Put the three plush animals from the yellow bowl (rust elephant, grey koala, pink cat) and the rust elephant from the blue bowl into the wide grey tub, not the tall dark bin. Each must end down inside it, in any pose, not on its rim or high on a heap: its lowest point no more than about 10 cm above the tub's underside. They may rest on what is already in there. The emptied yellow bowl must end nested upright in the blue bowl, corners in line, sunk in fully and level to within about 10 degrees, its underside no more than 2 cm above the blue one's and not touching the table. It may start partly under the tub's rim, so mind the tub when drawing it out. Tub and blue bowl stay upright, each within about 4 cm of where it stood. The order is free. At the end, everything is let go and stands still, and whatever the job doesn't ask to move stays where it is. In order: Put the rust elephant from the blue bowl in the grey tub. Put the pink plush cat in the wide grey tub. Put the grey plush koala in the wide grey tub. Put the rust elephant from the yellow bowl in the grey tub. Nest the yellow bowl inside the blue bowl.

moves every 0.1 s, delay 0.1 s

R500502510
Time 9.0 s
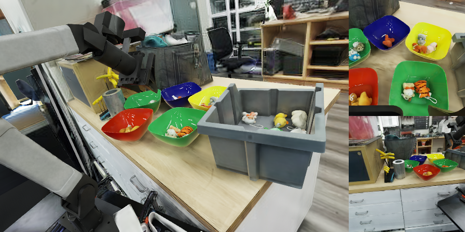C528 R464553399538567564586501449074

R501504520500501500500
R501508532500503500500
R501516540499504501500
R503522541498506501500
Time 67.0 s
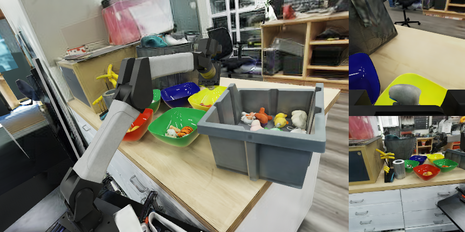C528 R523583456521552583594513468037

R499505500
R499502500
hold
hold
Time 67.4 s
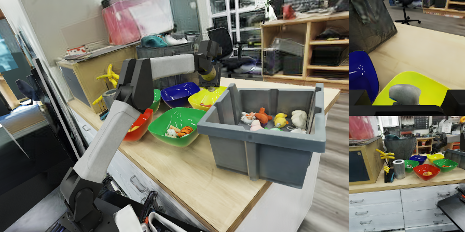C528 R523585456521553582594513468037

hold
R499490496499500500500
R499481492499501499500
R499468486499501498500
R500455480499502496500
R502442474500503494500
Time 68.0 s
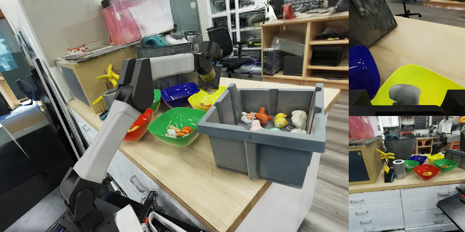C528 R520588453518559579593517467037

R506426470503503491500
R506431476504502490500
R504440472502502491500
R501455466499502493500
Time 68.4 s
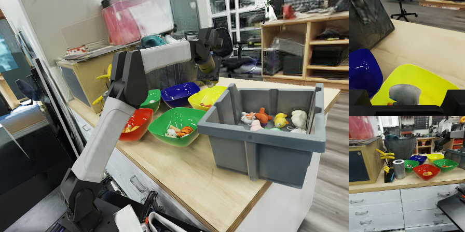C528 R521575446522558578592514464037

R500464460497502495500
R504463456497502495500
R508460454497503493500
R509458453498503492500
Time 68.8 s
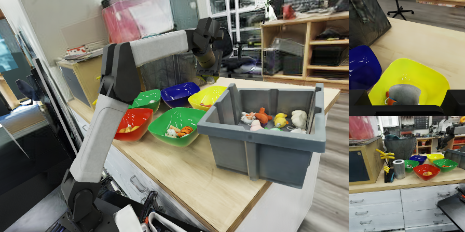C528 R522569436524562575591513460037

R510460454498502492500
R510463454497502492500
R513468455497501492500
R516470456497501492500
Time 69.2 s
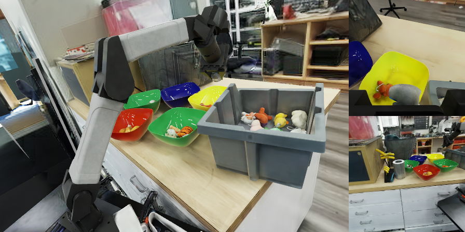C528 R526563422528565570589509456037

R518469457497501492500
R521465458498501490500
R524467461499500489500
R523477462498500491500
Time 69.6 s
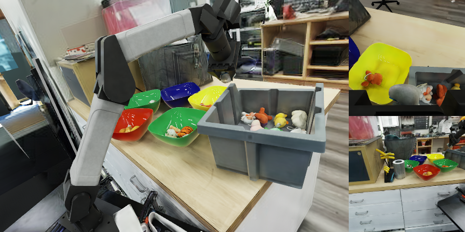C528 R532560408532569565587505452037

R524485463498500492500
R526492465498500493500
R527503468497499494500
R528511470497499495500
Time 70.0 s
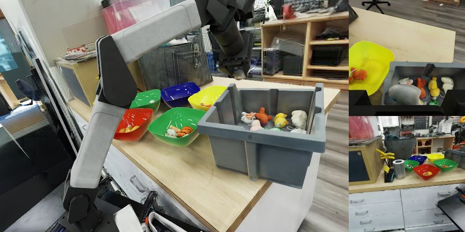C528 R540556395539568562585498448037

R527520474497498496500
R527523478498498497500
R525528485498498497500
R523532491498497498500
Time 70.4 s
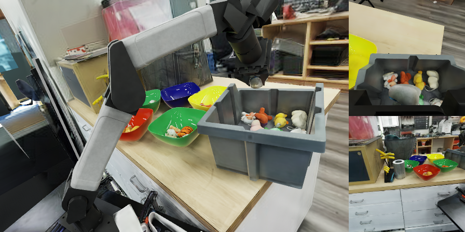C528 R549563386542569558584495446037

R519537498498497499500
R516542501498497501500
R513545503499497502500
R511547503499497502500
